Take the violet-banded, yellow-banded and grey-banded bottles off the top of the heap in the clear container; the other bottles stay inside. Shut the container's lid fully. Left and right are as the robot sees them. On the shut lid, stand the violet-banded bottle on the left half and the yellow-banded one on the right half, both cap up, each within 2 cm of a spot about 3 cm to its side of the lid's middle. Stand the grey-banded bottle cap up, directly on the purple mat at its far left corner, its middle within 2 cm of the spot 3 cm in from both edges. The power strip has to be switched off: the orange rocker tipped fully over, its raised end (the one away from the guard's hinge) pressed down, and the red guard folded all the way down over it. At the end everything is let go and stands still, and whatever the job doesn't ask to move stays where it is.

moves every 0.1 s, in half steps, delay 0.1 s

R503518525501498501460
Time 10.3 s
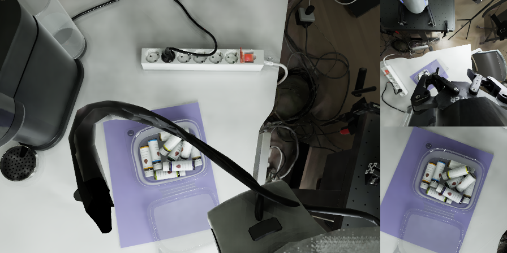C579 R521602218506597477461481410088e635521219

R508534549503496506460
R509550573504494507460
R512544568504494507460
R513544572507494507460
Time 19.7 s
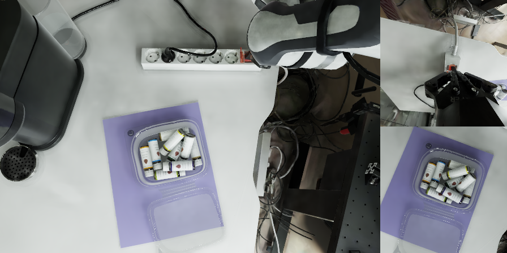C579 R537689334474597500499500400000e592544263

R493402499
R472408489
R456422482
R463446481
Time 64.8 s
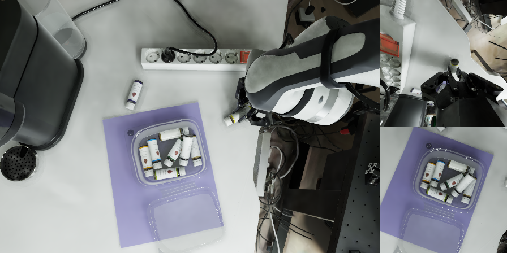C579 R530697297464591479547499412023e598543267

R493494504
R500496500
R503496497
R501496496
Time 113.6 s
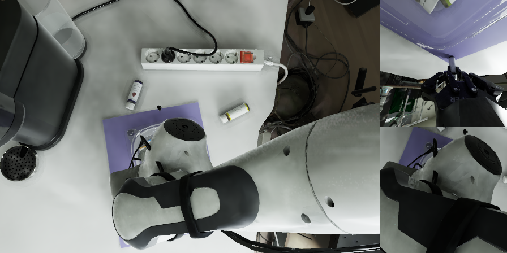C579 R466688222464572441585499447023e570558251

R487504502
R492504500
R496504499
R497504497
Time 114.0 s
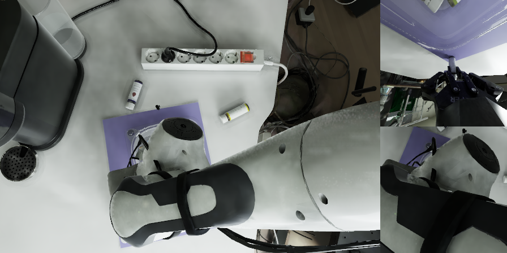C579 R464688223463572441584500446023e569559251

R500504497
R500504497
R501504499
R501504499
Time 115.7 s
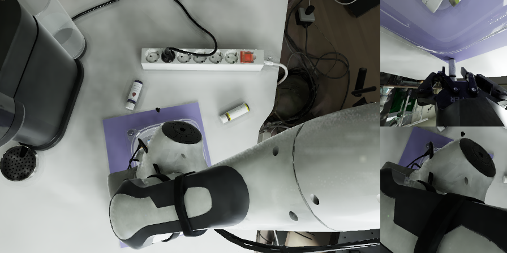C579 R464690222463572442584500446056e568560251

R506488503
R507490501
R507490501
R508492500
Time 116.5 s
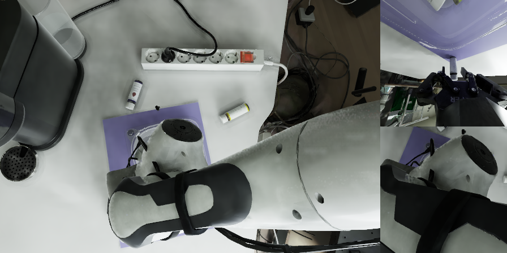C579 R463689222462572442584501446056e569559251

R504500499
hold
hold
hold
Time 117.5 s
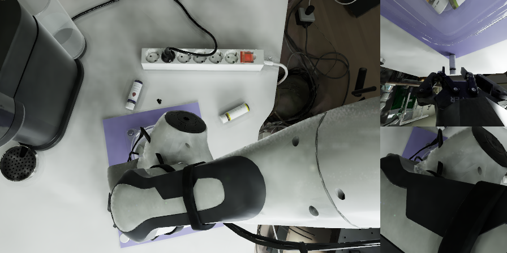C579 R465682226462572442584502446056e572555251

R512458599537496483500
R506482590538494481500
R502500589539494480500
R495510591539494480500
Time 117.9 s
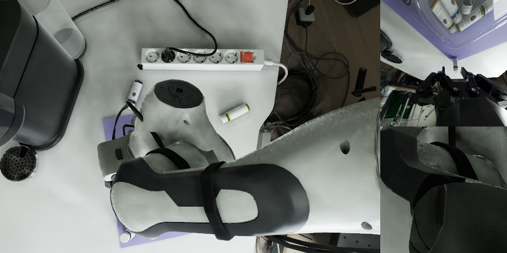C579 R467674241467582453586505449056e576548247

R485510595538494481500
R480510601537494483500
R477508603538494484500
R474510603538494484500
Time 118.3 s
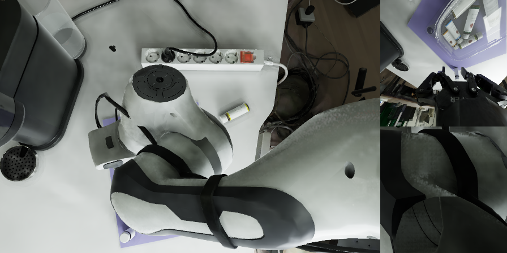C579 R468674254476591467588506453056e576547244

R473514605539494483500
R470518605541494481500
R468522604539494483500
R466522606541494481500
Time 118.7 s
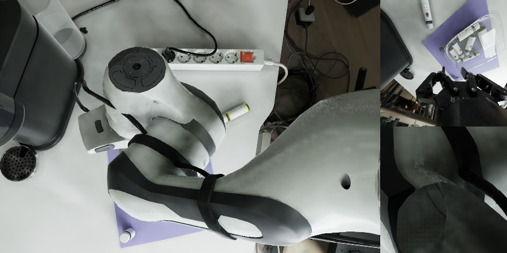C579 R468673269483597481590507457056e574549243

R464522608541492481500
R464518608541492481500
R463518609542492480500
R463518612544492481500
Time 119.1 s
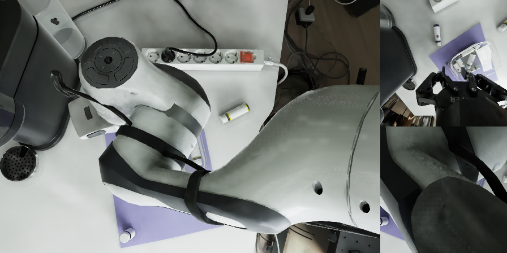C579 R468673283492600496592506461056e570553243

R461518608544494481500
R461534602545492480500
R463546592545492480500
R461554582544492481500
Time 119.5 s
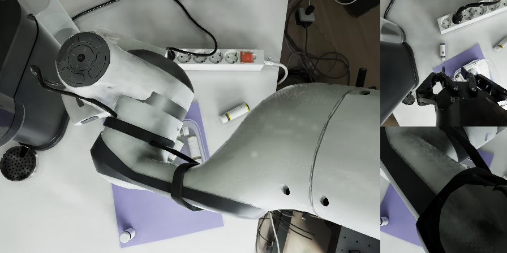C579 R468675297501599511594503465056e565560243

R462546561537494486500
R462544547531494488500
R465536539528496491500
R468530533527496493500
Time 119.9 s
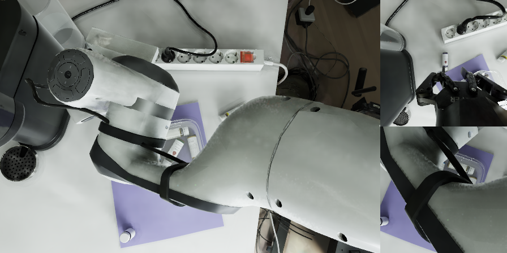C579 R467682304507598521595500468056e560569243

R471526530525496494500
R471522524523496494500
R472520523523496494500
R471518521523496494500
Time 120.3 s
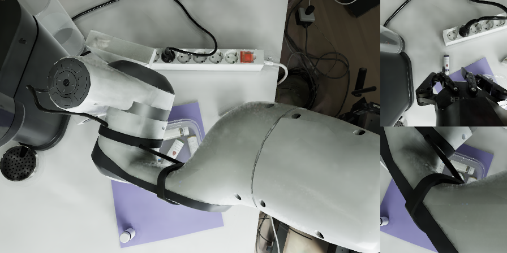C579 R466686307509596525595499468056e558574243

R472518520523496494500
R472520520523496494500
R472514517521496496500
R472510514520496497500
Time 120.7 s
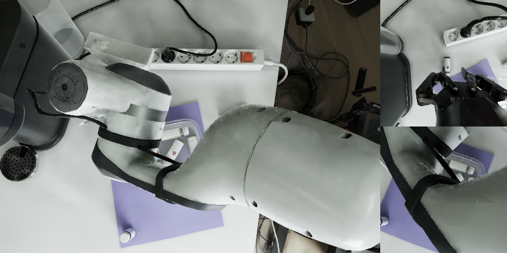C579 R466689308511596527595498468056e557577243

R473504513518496498500
R475500512518496498500
R475498512518496498500
R473498510518496498500
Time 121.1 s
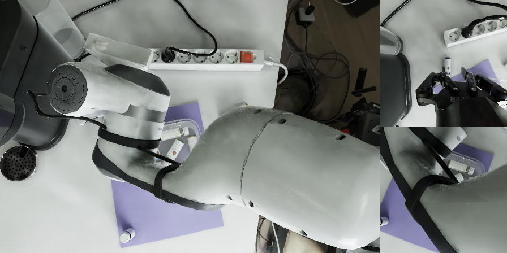C579 R466690309511595528595498469056e557578243

R475500506514496500500
R480502503511498500500
R487502504506498500500
R496498507
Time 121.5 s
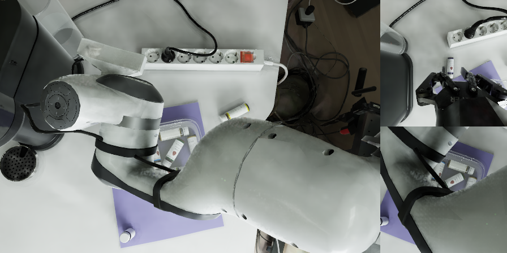C579 R463690309511593535595500470056e556581241

R501496507
R504496504
R504496501
R504498499
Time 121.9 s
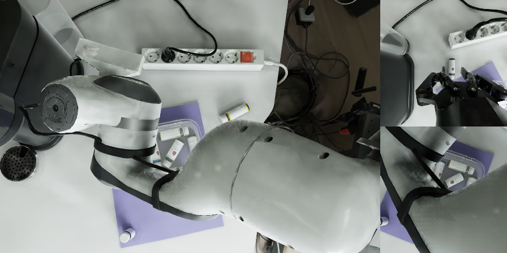C579 R462690311511592536595500470056e555582241

R504498496
R503498494
R501498493
R501498493
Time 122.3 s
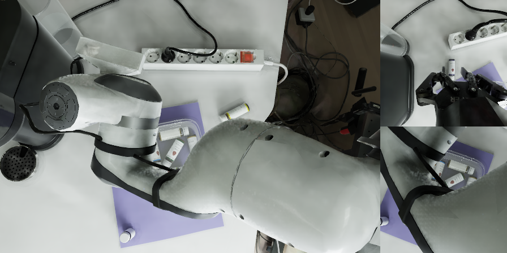C579 R462690311511592536595500470056e555582241

R501498493
R503498494
R503498497
R504498499
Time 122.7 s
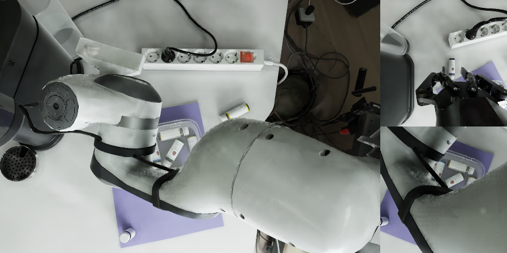C579 R462690310511593535595500470056e555582241

R504500499
R504500499
R504502499
R504502499
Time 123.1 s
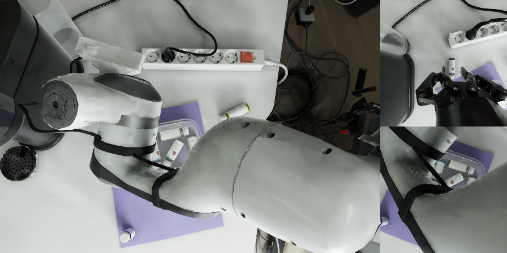C579 R462690310511593535596500470056e555582242

hold
hold
hold
hold
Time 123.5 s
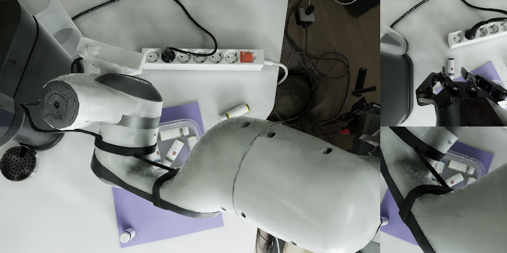C579 R463690310511593535595499470056e556581242

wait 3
R500514500
R500524500501498501500
R500532500
R499528501
R497528503
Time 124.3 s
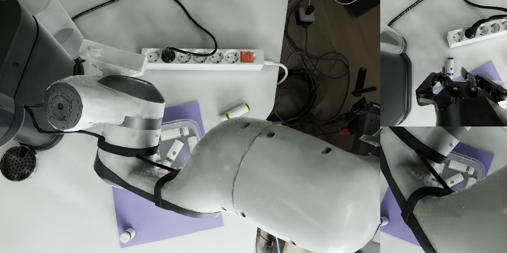C579 R464692310511593534596499471056e556581241

R493528504
R492530506
R490532507
R490534507
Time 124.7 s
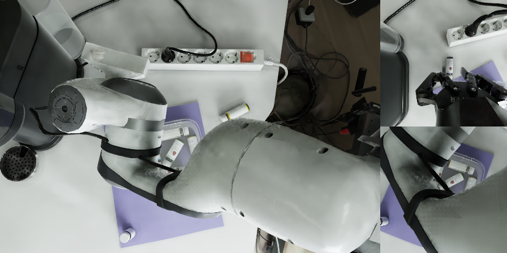C579 R464694309511593534596499471056e555582241

R489532509
R489526509
R487520510
R486516509
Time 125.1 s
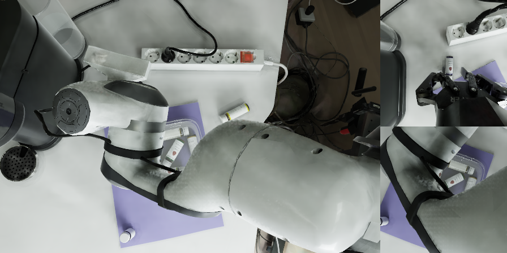C579 R465696309512593534596498472056e555583241

R485512510
R485512510
R485512510
R486512509
R487510510
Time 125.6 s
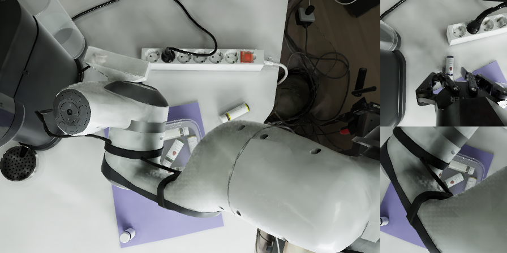C579 R464697309511593534596499472056e555584242

R492506509
R494502509
R497498506
R500496503
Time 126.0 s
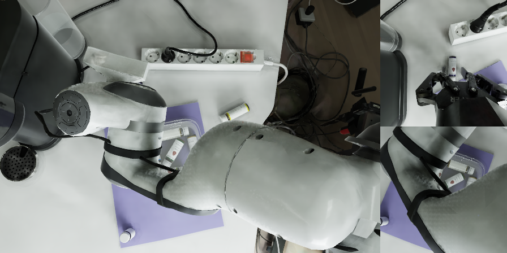C579 R463699310510593535596500471056e555586242

R503496500
R504496499
R506498497
R506498497
R506498497
R506498497
R506498497
R506498497
R506498497500498497460
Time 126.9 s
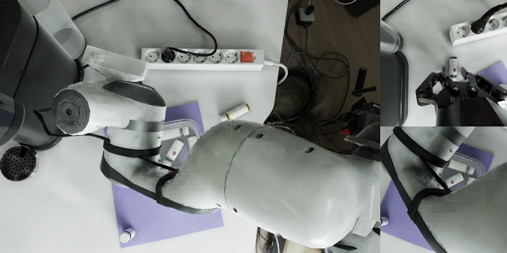C579 R462699310510593535596501471056e554586242

R506498497500498497460
R506498497499498499460
R503498497499500499461
R503498497500500500477
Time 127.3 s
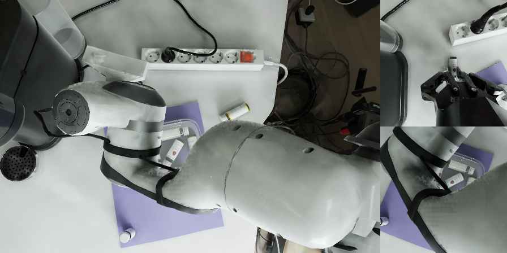C579 R463699310510593536596500471024e554586242

R503498497500500500477
R503498497500500500477
R503498497
hold
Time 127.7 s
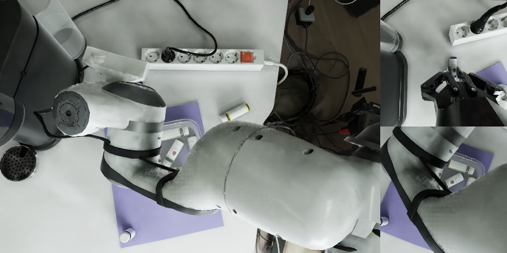C579 R463699310511593536596500471024e554586242

hold
hold
R500468497496500501490
R501440493492500503490
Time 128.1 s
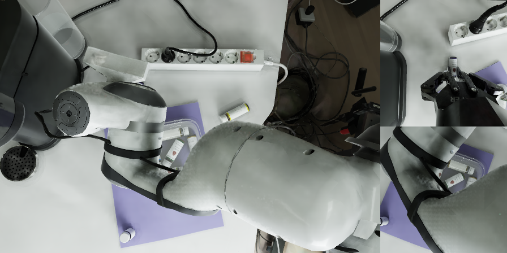C579 R464698310511593536596500471024e555585242

R508422477476500507490
R518416462461498512490
R528422446445498516490
R531426440438500518490
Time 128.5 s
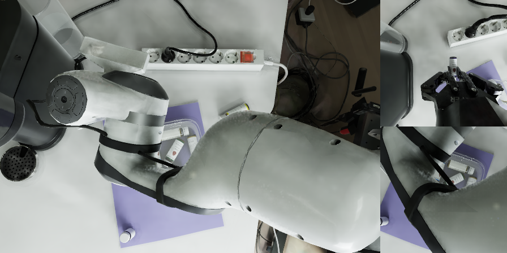C579 R464689308508595529596501471024e558577243

R532426439437500519490
R529428439437500519490
R525428438438500520490
R522428438438500520490
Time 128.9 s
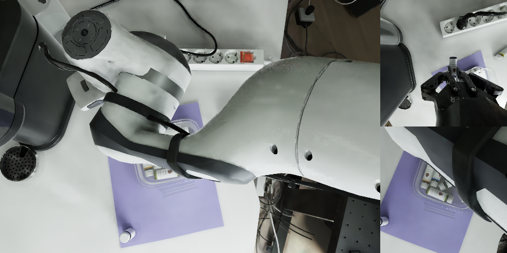C579 R469678301501600500596499471024e566564250

R519430440439500522490
R518430442438500523490
R516438443439500525490
R516444443439500525490
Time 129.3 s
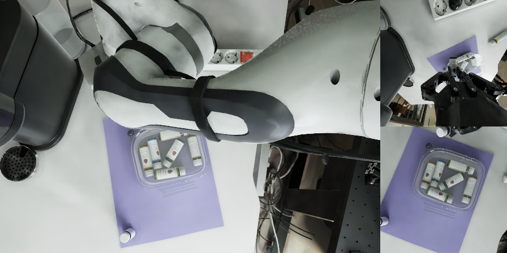C579 R474669292494596472596498471024e574556256

R518456442439502525490
R516464440439502525490
R518474439441504526490
R518482439441504526490
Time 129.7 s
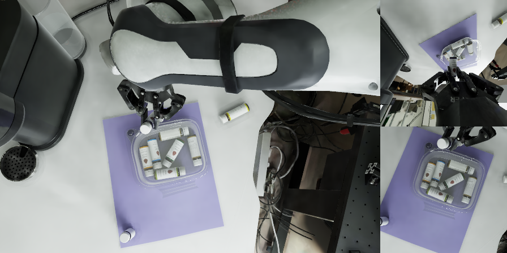C579 R479664282487583446596497471024e579554262

R518492439441504526490
R516500440441506526490
R501500465455506523490
R495504470459506522490
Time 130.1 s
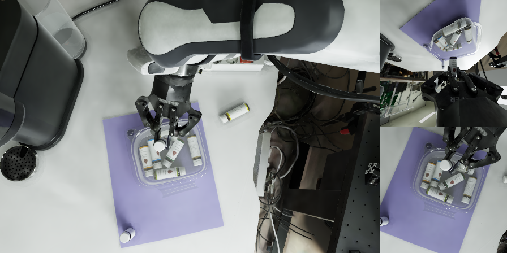C579 R486665271482565426596496472024e583554267

R488502475462508522490
R486498475462508522490
R483496486468508522490
R480498497473508519490
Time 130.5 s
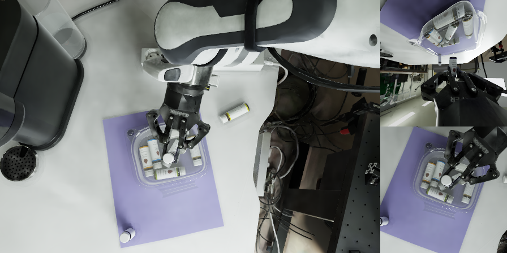C579 R490667264479552417596495473024e584557271

R475498506478508517490
R472498509482508516490
R470500510483510517490
R469500512485510516490
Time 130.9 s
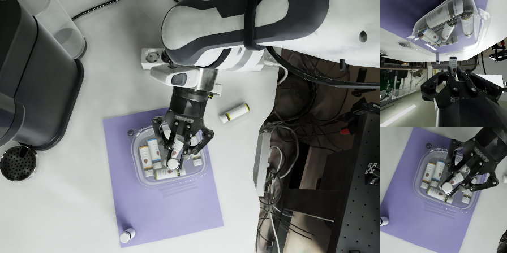C579 R491670261479546414596495474023e584560274

R470500513485510516490
R472498514485510516490
R469494517485510516490
R468488519487510516490
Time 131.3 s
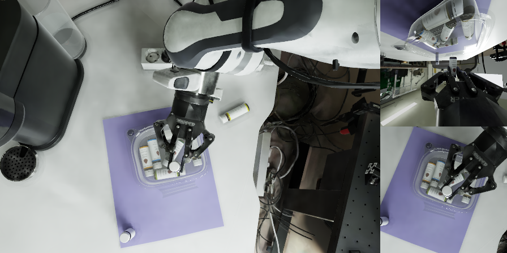C579 R492672260478543412596495474023e584562275

R465486522489510514490
R465482522492510514490
R463482523492510514490
R465482524492510514490
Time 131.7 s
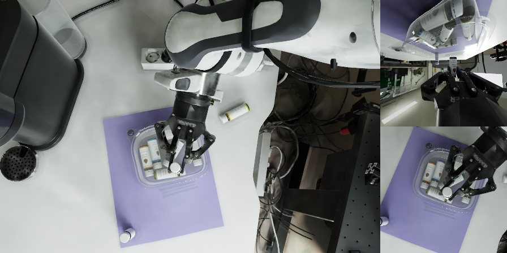C579 R492673259478541412596495473023e584563276

R471488524492508511490
R478494520494506509490
R486500511496502504490
R490502502
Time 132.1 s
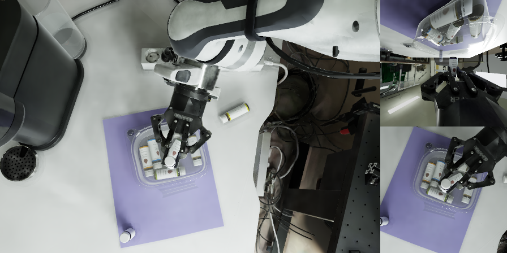C579 R489670262472537412595500469023e585564278

R496502496
R499500493
R501498496
R504498499
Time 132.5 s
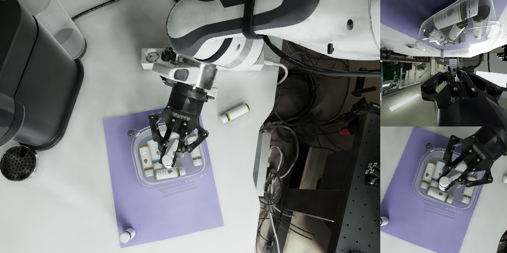C579 R487671262471536411595500469023e585566279

R504500499
R504500499
R506500500
R506500500
R507500501
R506500503
